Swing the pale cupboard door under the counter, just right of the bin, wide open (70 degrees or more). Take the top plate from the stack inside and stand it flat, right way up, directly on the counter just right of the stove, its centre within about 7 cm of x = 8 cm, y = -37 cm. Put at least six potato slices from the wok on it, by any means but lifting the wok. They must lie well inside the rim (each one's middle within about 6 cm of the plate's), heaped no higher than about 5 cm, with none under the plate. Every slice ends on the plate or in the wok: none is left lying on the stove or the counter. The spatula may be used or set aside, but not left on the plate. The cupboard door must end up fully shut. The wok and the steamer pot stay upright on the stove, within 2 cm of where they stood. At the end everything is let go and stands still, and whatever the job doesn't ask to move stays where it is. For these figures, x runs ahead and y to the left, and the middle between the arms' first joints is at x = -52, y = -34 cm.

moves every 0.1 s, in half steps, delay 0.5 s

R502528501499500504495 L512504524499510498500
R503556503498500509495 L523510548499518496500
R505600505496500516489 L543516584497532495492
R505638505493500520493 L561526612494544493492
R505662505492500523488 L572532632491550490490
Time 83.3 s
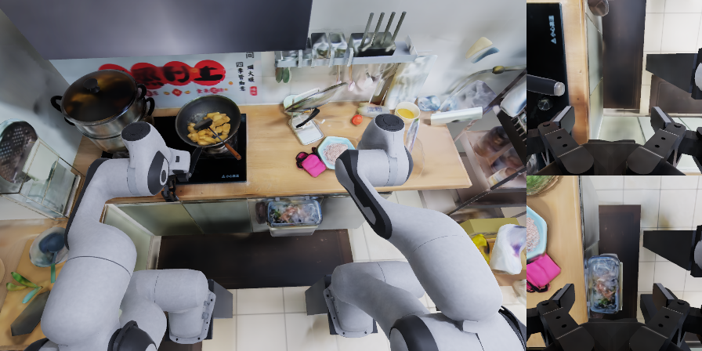C562 R577720357501600499504499400085e580635239 L423717352500600502504502400085e427636232

R505670505490500525493 L575536642489552489500
R503670505490500525487 L572536646489552489492
R502668508490498525492 L570536647491552488500
R503668510492498523487 L570534647491552488493
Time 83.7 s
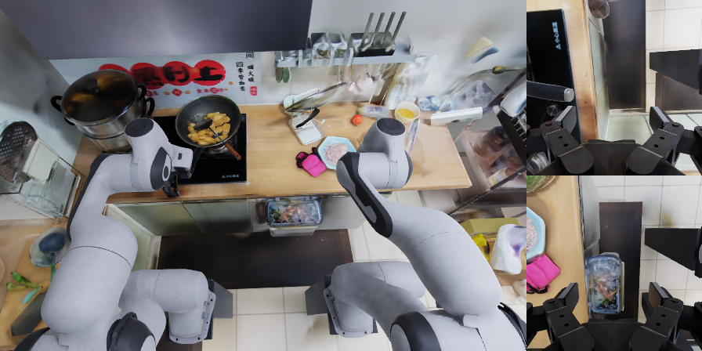C562 R578727357497600500503500400074e581634242 L425717357500600503494503400079e426634238

R505670511492498523492 L570532647491552490500
R509670512491498521486 L570532647491552490492
R514668513489498520491 L571532645491552490495
R518648520502498514493 L570532639489552490492
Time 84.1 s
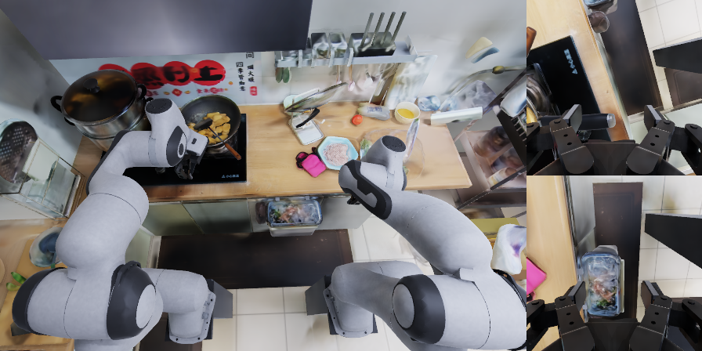C562 R579750358485599497502497400059e583630256 L435721375503600499468500405069e425628260

R520632528515496509500 L569530635489550490500
R520612528530494504500 L561524614489542490493
R515596525539494500500 L553522598490536492500
R514580523546494500500 L537514563492524494500
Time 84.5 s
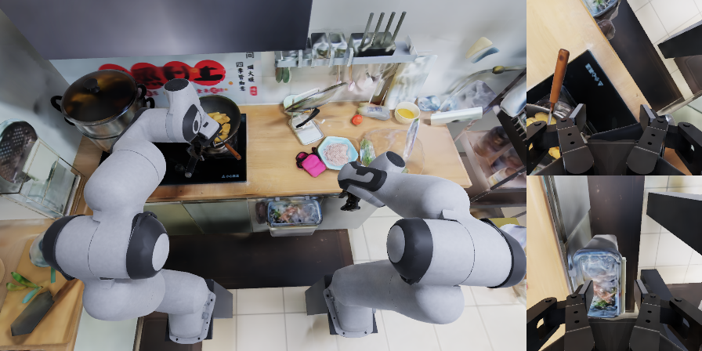C562 R579772358470595495502495400043e583628280 L444725395506600496445500417059e428629283

R516570523549494499500 L524508537494514493500
R517564525551496499500 L515502517495508495500
R517562526553496498500 L511498503495504495500
R513562527556496500500 L510496499495502497500
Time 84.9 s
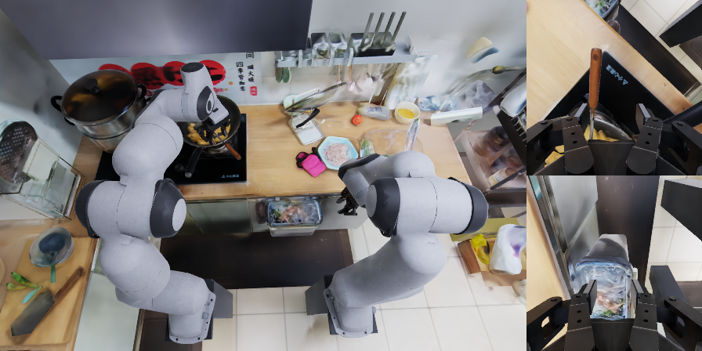C562 R580789361463593504501505400038e580633303 L453729413508599491427500432052e431635303

R513560527553498498500 L510498497
R518560528552502493500 L508502500
R517558526551506489500 L506504500
R515556525550508487500 L504504501
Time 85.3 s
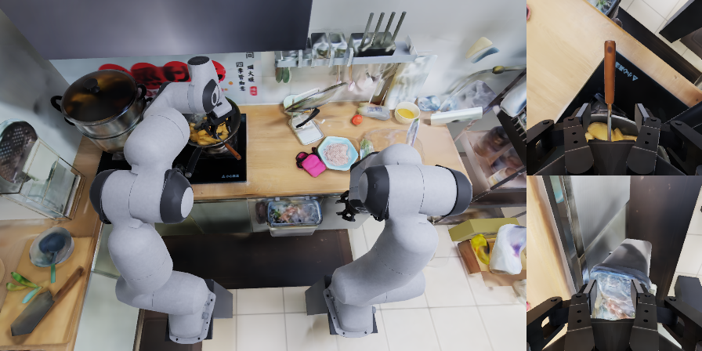C562 R581797363462589527502529404038e579638313 L455731419508599489422500437051e433639311

R511556520550510487500
R512554515550510487500
R513554511550510485500
R515552509546510486500
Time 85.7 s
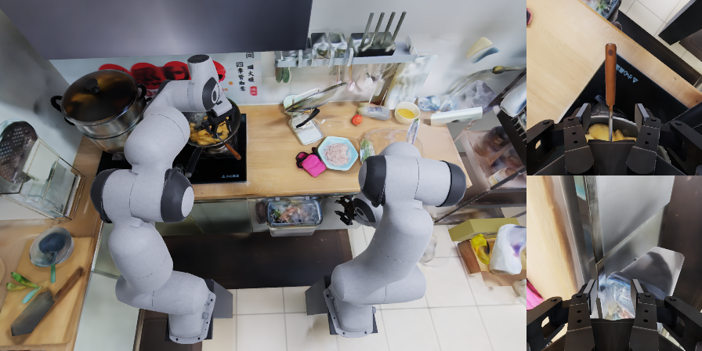C562 R582803368463576554500558419038e583644323 L456730419509599488422499438051e433640311

R512552507542510487500
R507542502528508490500
R504534501516504492500e526560537
R503524503507502494500e520536520
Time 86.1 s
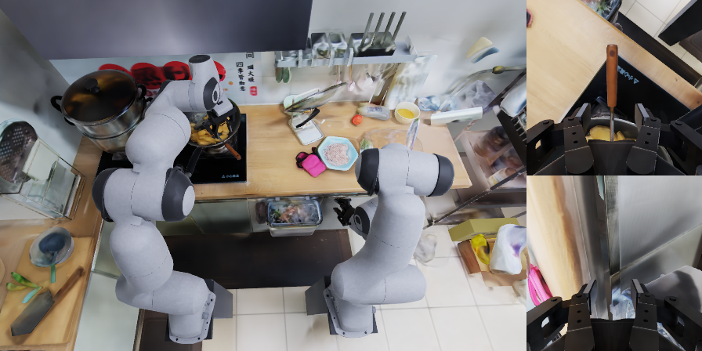C562 R582808372468562572499576435038e584653332 L457731419509599487421499438051e433640312

R502514506505502495500
R502508506
R499508502
R498508501
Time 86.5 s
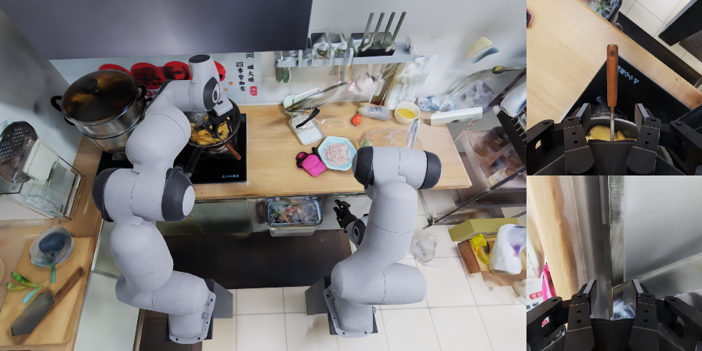C562 R584813373475548584500587451038e587664341 L457731420509599487421499438051e433640312

R499508498
R501506498
R502504499
hold
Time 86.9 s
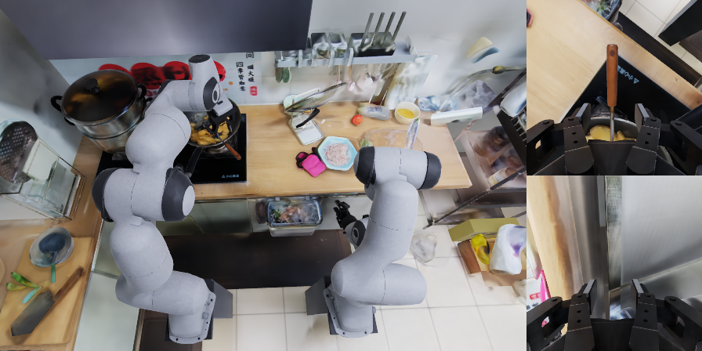C562 R584814374476546585501588453038e589667343 L457731420509599487421499438051e433640312

hold
hold
hold
hold
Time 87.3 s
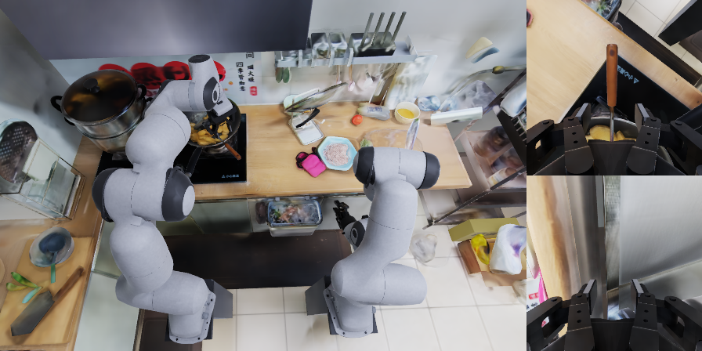C562 R584815373477546586502588453038e589668344 L457731420509599487422499438051e433640312

R498508517 L498518499
R499516533 L498538501
R497528550 L499570502
R497538559e514526513 L498600509
R497542550e520528511 L501608512
R500542539 L501604512
R505540528 L504588509
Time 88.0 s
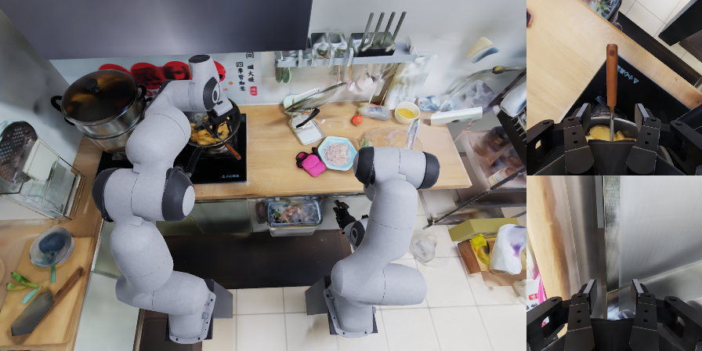C562 R584815375477545586502589454038e590669344 L457731419509599487422499438051e433641312

R506536523 L508574506505502497500
R504528515e524518504 L509562504505502497500
R503520512e529510499 L509554502505502497500
R504514493487494499500 L509538504503502497460
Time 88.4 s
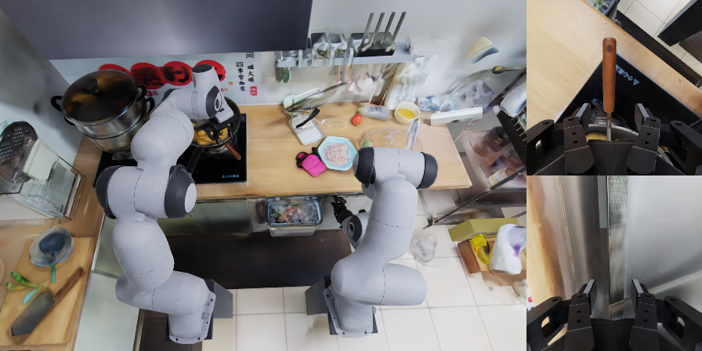C562 R583818382476544587502589455038e590672345 L456742419509599486422498437051e434642315

R508510477477488498500 L507526504503504497460
R506506461467482499500 L508514506503504497460
R508508446458478497500 L506510509505502497463
R512508429449474495500 L506508509505502497472
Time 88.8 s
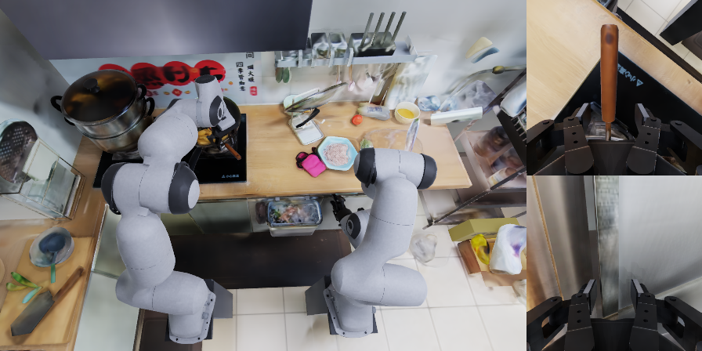C562 R583822386477544587501589455038e592675347 L456753419508599486422498437051e434645318

R517510415445472494500 L506506509505502497481
R523510401444470492500 L502504506504500499482
R527510391443468488500 L501502504502500499482
R537510383451466488500 L501500504
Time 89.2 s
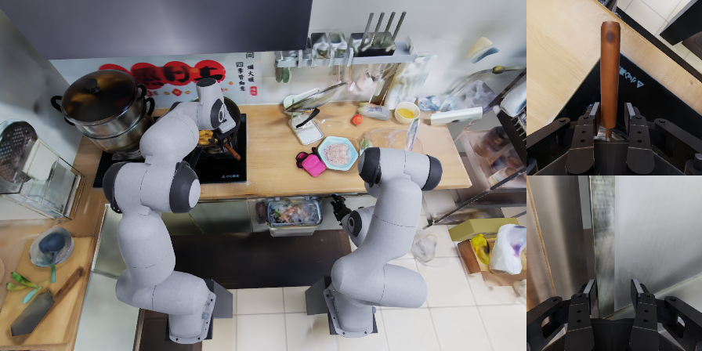C562 R584823385474551582504586449039e594673345 L456755418508599486422497437023e434645319

R544508379462462489500 L501500504
R555504372473456493500 L502476501509500504490
R566500365482452494500 L504452499515500509490
R580496365486450495500 L505418495523500517490
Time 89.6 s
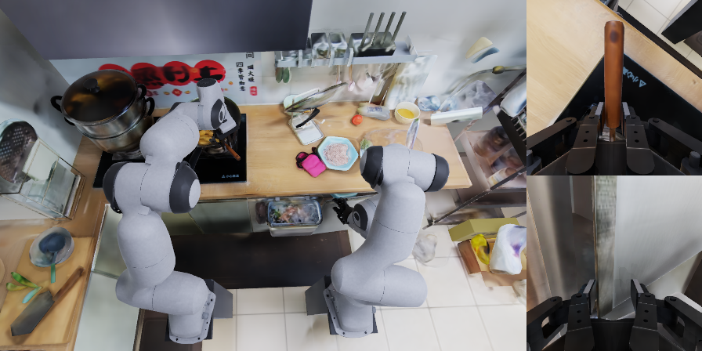C562 R586823375465569563516571431039e593664341 L457755419509599486422499438018e434645319

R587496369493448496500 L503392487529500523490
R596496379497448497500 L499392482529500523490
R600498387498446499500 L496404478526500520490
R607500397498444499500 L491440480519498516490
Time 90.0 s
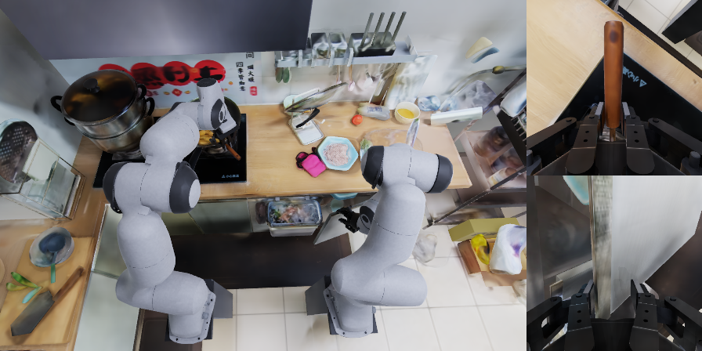C562 R591824362457577547532561428039e593662339 L457754419509599487421499438018e435645318

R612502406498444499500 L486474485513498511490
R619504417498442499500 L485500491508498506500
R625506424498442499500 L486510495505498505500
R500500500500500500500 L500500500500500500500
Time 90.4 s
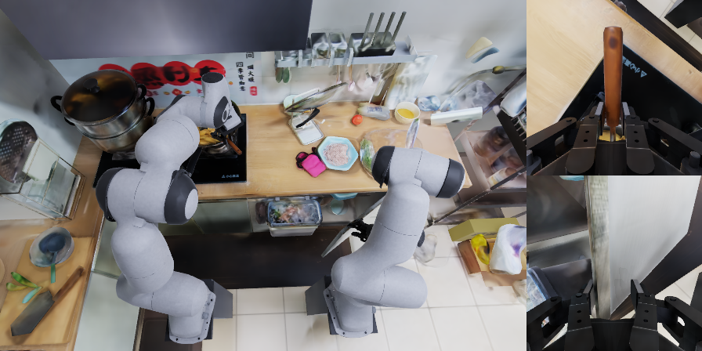C562 R603824344449580532551558436039e600663337 L460741420501600498421500439014e435640310

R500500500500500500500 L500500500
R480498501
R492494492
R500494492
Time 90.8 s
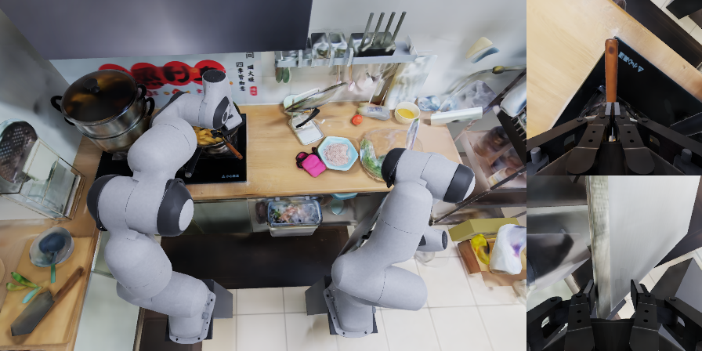C562 R620823329442580516568558455039e607665337 L459735418498600504421501439001e435636304

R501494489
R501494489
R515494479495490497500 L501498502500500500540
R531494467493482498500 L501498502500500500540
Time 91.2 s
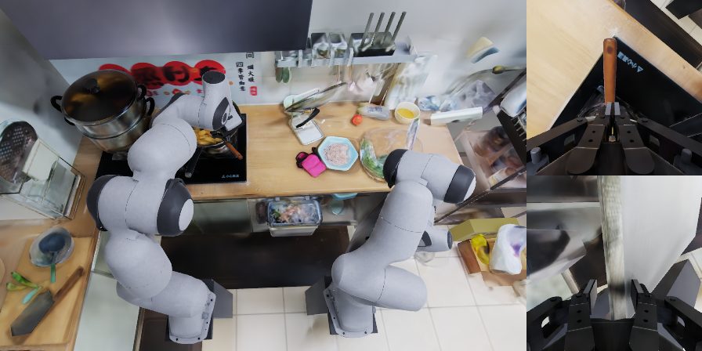C562 R620824330441579517567559455039e608667337 L459736417498600503421500439001e435636304

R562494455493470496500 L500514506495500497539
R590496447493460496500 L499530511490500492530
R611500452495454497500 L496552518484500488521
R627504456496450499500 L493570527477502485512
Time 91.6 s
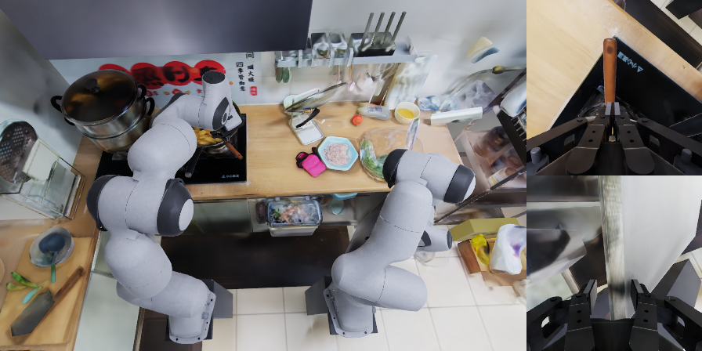C562 R620824330441579517567559455039e608667337 L459736417498600503421500439003e435636304

R635508462496450499500e545550507 L494578531477502485500
R638510468496450499500e550554503 L498580532479502485500
R635510479496452501500 L505574526484502488500
R631510486498454501500 L510568516490502492500
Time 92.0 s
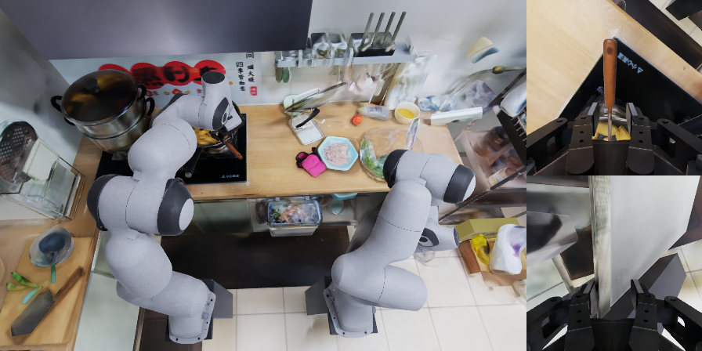C562 R627822325441580507573557464039e609668337 L459737417499600502421501438036e435637305

R608510492496462501500 L513556511492502494500
R588510495496470499500 L513550509497502495500
R559510495496480499500 L511534511
R537506492496486499500 L507522513
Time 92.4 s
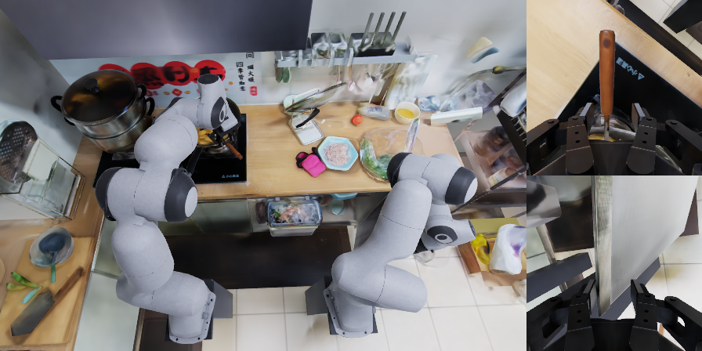C562 R644821320441580492580557482039e613673338 L457747419505600493421500438044e435641313

R524504489496492499500 L506512513501502496460
R520500491496494501500 L504506514501502496460
R518498491 L504504514501502496460
R518496491 L503504512501500496470
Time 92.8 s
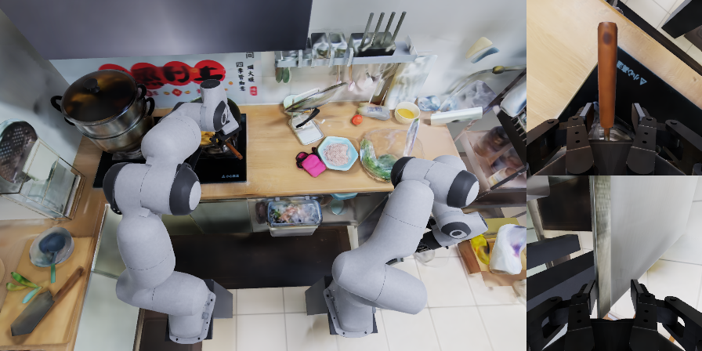C562 R657822319443580482582557496039e618678338 L458755419506599489421498439044e435644317

R517496493 L503504510499500496479
R513498494 L503504510499500496482
R507500496 L503504510499500496482
L503504510499500496482
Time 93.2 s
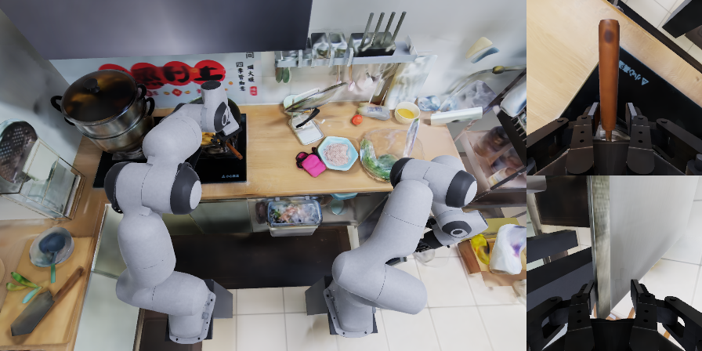C562 R659823319444580480582557498039e618680339 L458756419506599490421498439026e435645318

L503506510
L500506508
L500504506
L497504503
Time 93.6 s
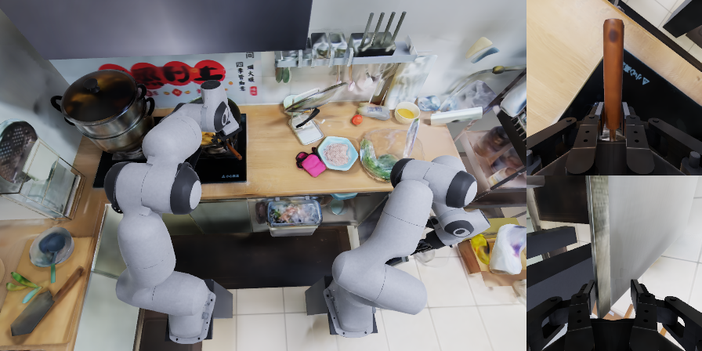C562 R661823318444580478582557499039e619681339 L459756420506599490421499439018e435645318

R497500503 L498504501
R497500503
R497500503
R497500503
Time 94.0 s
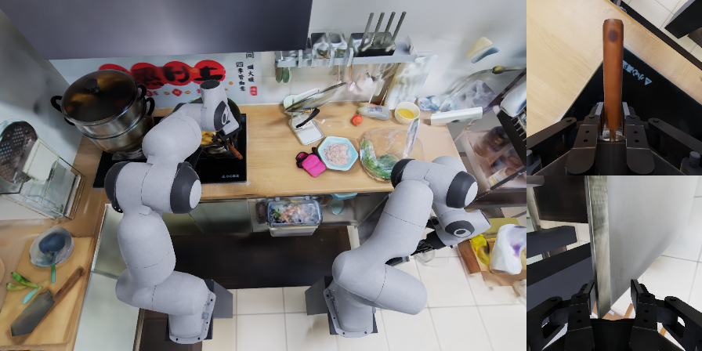C562 R661823318444580478582557499039e619681339 L459756421508599490421500439018e435645319

R497500503
R497500503
hold
hold
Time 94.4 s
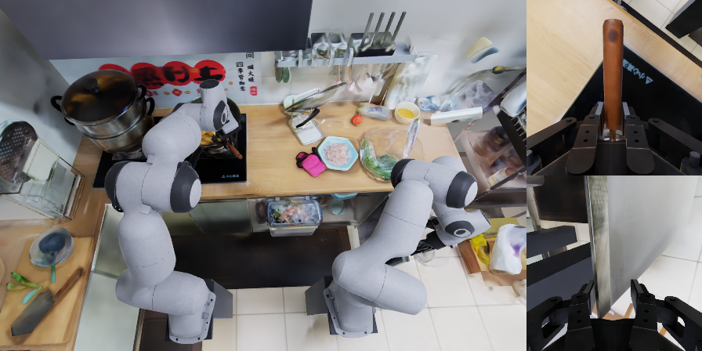C562 R661823318444580478582557499039e619681339 L459756421508599490421500439018e435646319

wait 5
R498478501 L501480496503500503490
R496458501 L502462493508500506490
R492428502 L504438491513500511490
R486400504 L503412489519500516490
R468406513 L502396483524498519490
R450420522 L500388477526496520490
R440448522e460426475 L495402474524496519490
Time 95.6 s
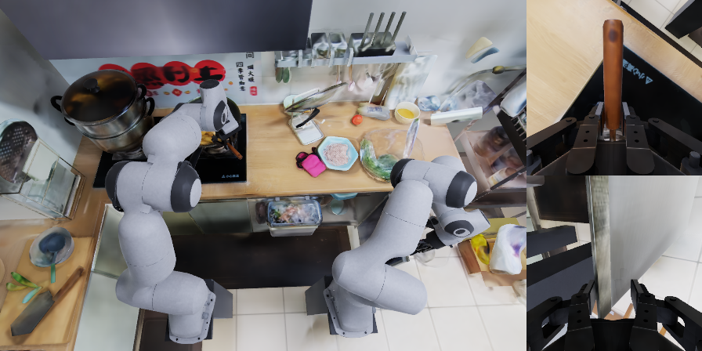C562 R661822318444580478582557499039e618680339 L459757421508599489421500439018e435645319

R437468519e468442480 L491418475521496515490
R455482510 L488446478515496510490
R476488502 L485468483512496507490
R491492498 L486482487510496506490
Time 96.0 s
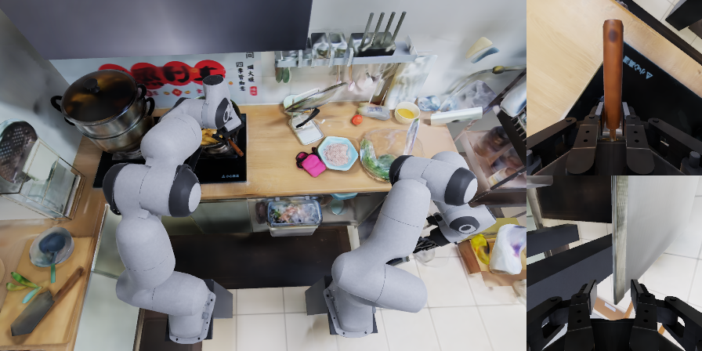C562 R661813320444580477582557499039e615674338 L461748422503600495420500440018e436643315

R497492497 L487486491510496506490
R499492498 L490486492510496506490
R499492498 L490482494510496506490
R498492501 L494482493507496504490
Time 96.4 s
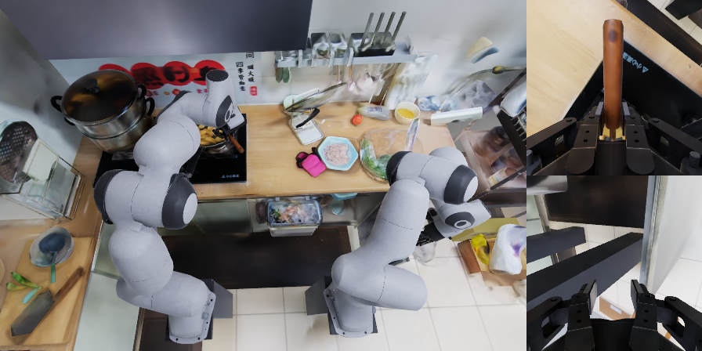C562 R653809323443579478581558499039e610668337 L462738420499600501420500441018e435639308

R498494501 L496486493505498503490
R498496501 L497492495
hold
hold
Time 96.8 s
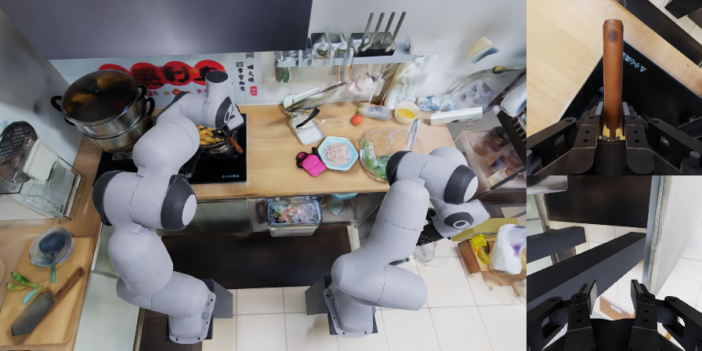C562 R652809323444579478582558499039e610667336 L460738420497600503420499440018e435638307

L501504504
R502504499 L501504504
L502502506
L502502506
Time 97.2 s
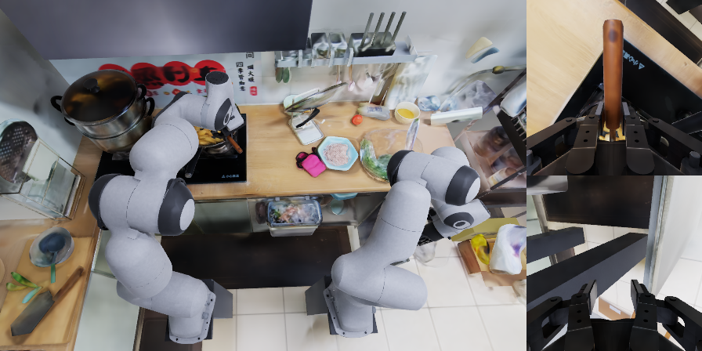C562 R652807323444580478582557499039e610665335 L460736418496600505421500439018e435636304

L502502506
L502502506
L502502506
L502502506
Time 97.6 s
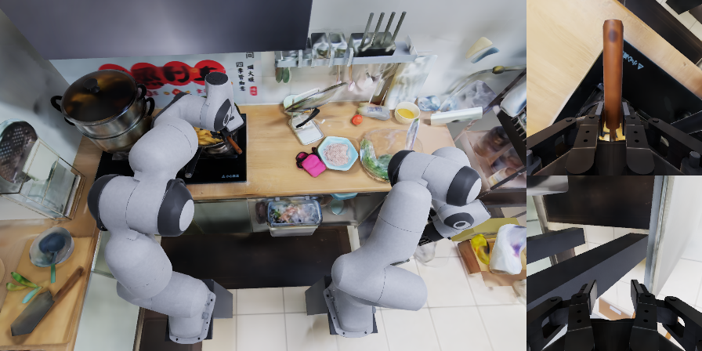C562 R652807323444580479582557499039e610665335 L460736418496600505421500439018e435636304

R485502512501512502500 L488494485501486502490
R465502524503524503500 L472488466502472501490
R443504536506540507500 L452476436503454503490
R425500547509550510500 L436466407503442503490
R416496551511554511500 L426458385503434505490
R413490554511556511500 L423454373503432503490
R413488556513558511500 L419458373503430503490
R416488557513558511500e501458465 L415462376503430503490
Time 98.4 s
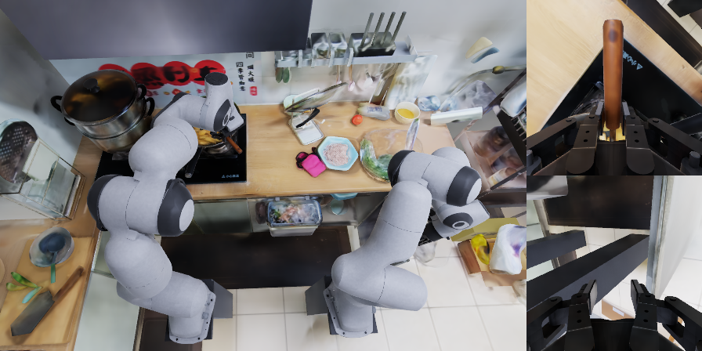C562 R649809324442580482582557492039e610665335 L457736417494600505428499430018e434635301

R422490558513558511500e504464468 L398470388501444504490
R430496558513558509500 L385476400501458502490
R439502558510558508500 L366484422499474502490
R445508558510558508500 L353490437498484501490
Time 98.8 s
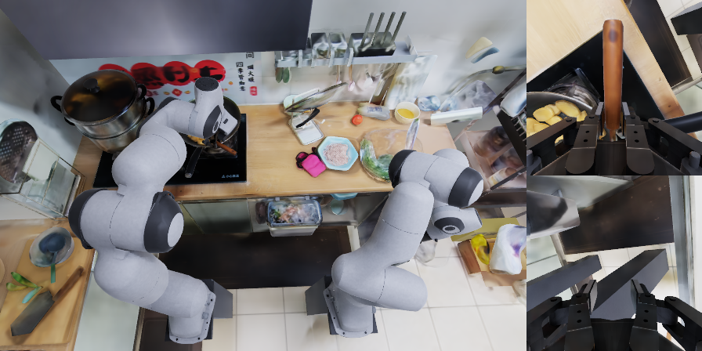C562 R639810330437578497576561476039e610663333 L448731407490599505452500412018e431631292

R445522566510554506500 L348494449498492501490
R447534574511552503500 L349498459
R453556589513552501495 L351500467
R459576596514552498495 L352500473
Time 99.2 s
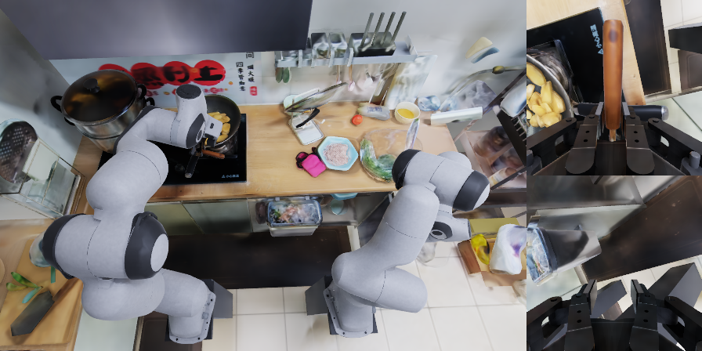C562 R628811338435573518563566460039e610660331 L433727395487599503478501402018e426628280

R468598599514550496494 L353502477
R478614597515546496500 L354506479
R489626598515546494500 L358528486
R496630602515546494500 L362548493500502500490
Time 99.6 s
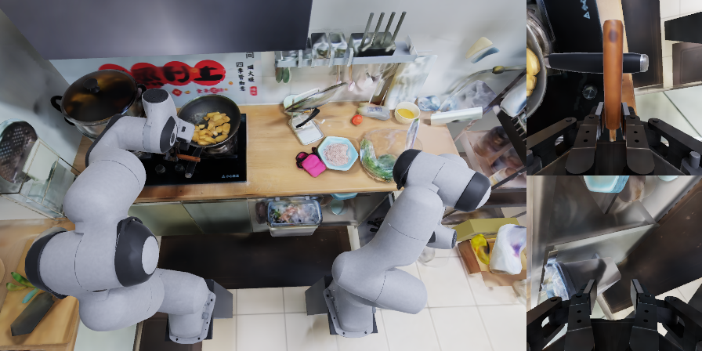C562 R619814348439569539548571448038e611661331 L409727390486599502485500401018e423628275

R499632604515546494495 L381582503498506501490
R499632606517546493495 L402608512498510499490
R501628605517546493494 L432634518498512499490
R500624601517544493500 L456650522497510497490
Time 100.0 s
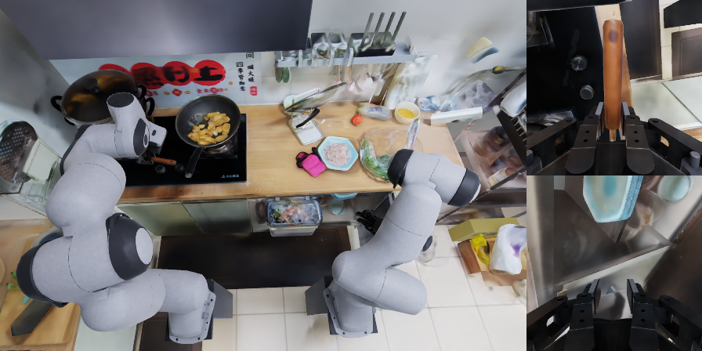C562 R611824363451566557532575442031e611669336 L386727387487599502485500401018e420628275

R506608585515538494500 L473658522499510496490
R511592572514532492500 L478662520499510496490
R518564545510520491500 L480660518499510496490
R524542527508512492500 L479658516501508496490
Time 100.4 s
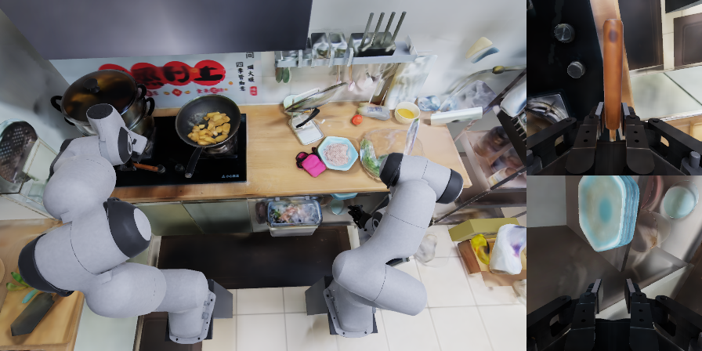C562 R608840379467563571518578440025e613684343 L367738386485599503483500401018e418629283

R526524514506508490500e519532495 L481640515501508496490
R527514509506506490500e521520492 L480624518501506496490
R524512506506506490500 L484592519501504496490
R521514503504504491500 L486568518
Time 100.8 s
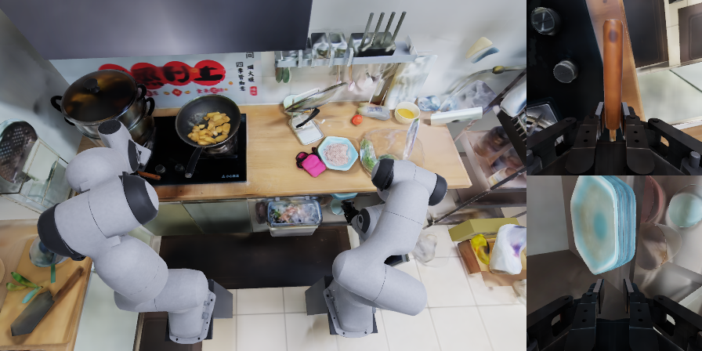C562 R604854390480559578507580441023e612698347 L362761389485599503479499402018e416635300

R515514502502504493500 L491548515
R507510502 L493538512
R501504502 L496524509503500495525
Re509504496 L496516509503500495525
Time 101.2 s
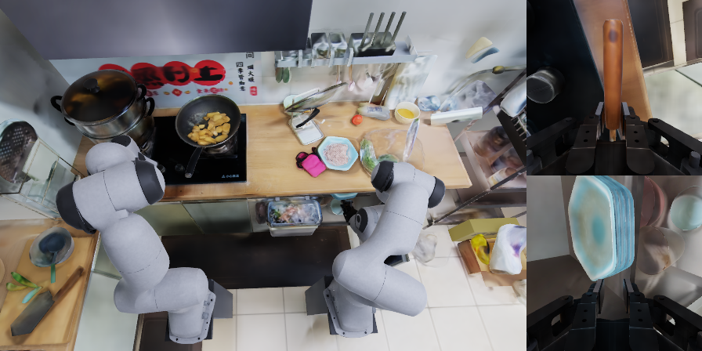C562 R605856393482558580505581442023e613702347 L361782389485599502475499403018e414643314

Re509500496 L498508507503500495524
R502496501 L499506504502500493515
L501508502500500494506
L500508500
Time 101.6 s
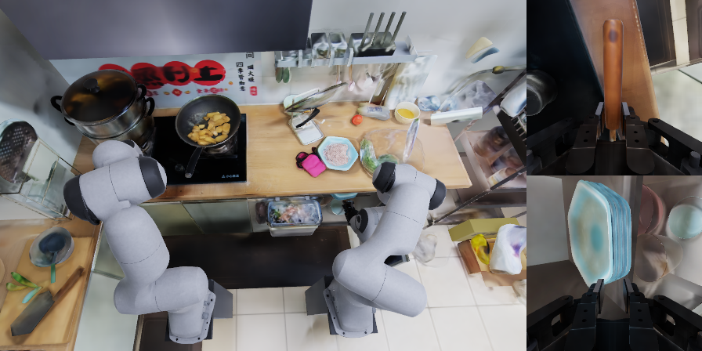C562 R607858393485558580507582443023e615704347 L360790390485599502474498403018e412647320

L499508498
R496498499 L501508498
R496498499 L502504499
hold
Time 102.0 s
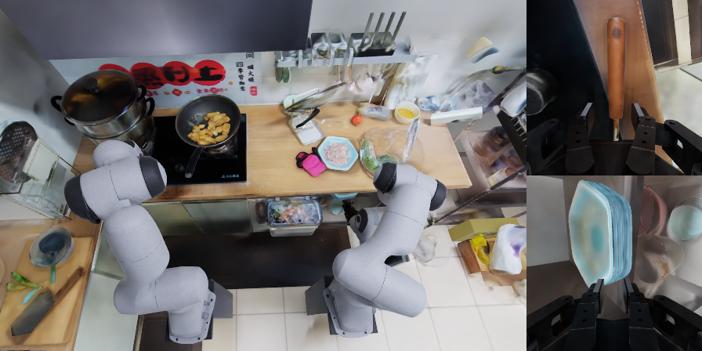C562 R607858393486557581507582443023e616704346 L359790391485599503474499403042e412648321

hold
hold
hold
hold
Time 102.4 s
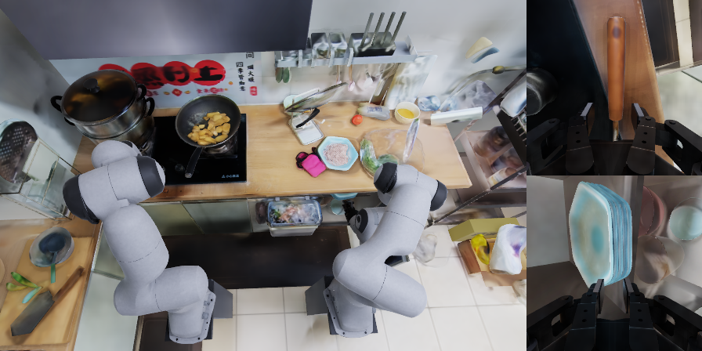C562 R608858393486557581507582443023e616704346 L359791391487599503474500403042e411649321

hold
hold
R521500509501502496500e502500499
R562500529501506489500e502502499
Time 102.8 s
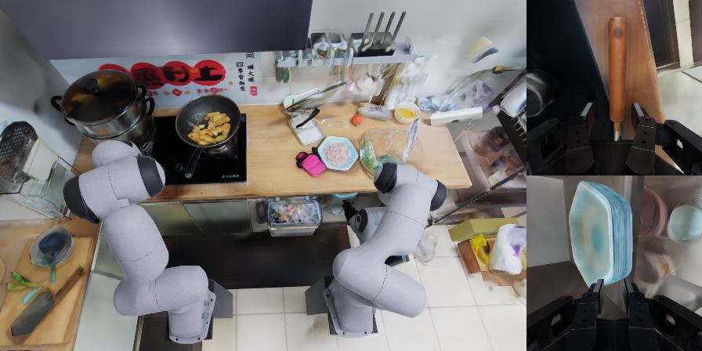C562 R607858393486557581507582443023e616704346 L359791392487599503474500403042e411649321

R583500540500508485500e502502499
R571500535499508488500e500502500
R545502523498508492500
R521504511497506497500
R509506504497506497500
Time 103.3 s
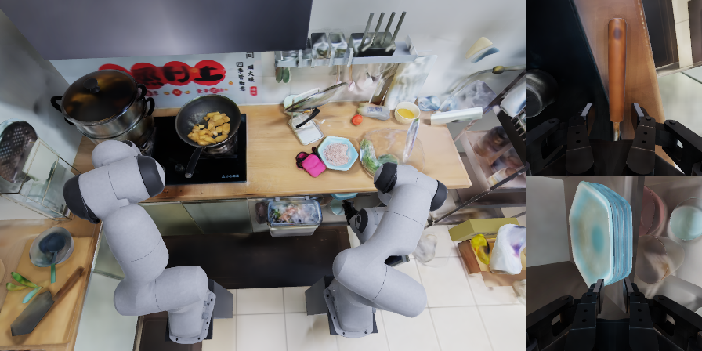C562 R608858394486557581507582444023e616704346 L359791391488599503474500403042e411649321

R509506504497504497500
R507506504497504497500
R505506503
R501504504
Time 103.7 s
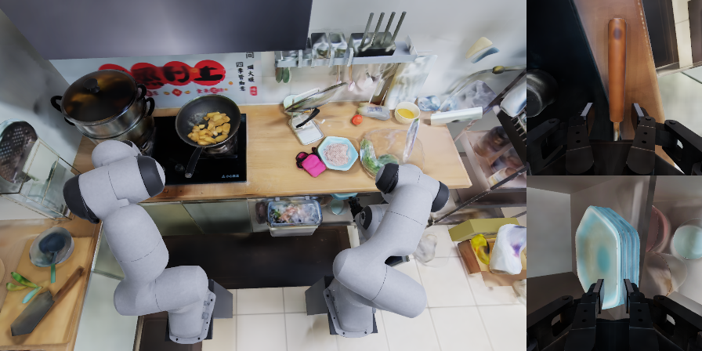C562 R617857398490556582510583445023e617704345 L359791391488599503474500403042e411649321

R499504502
R501502502
hold
R504502499
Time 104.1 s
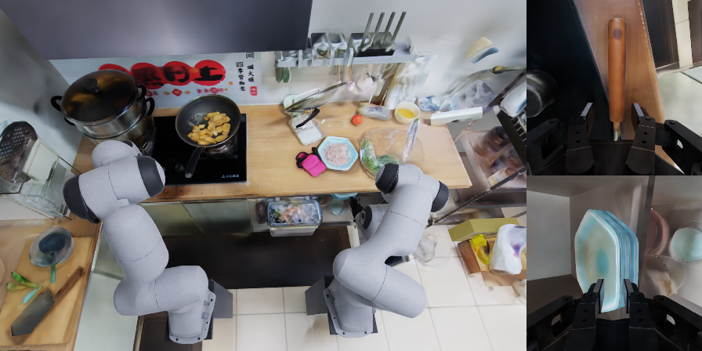C562 R618857398492557582510582444023e617704345 L359791391488599503474500403042e411649321

R503502497
hold
hold
hold
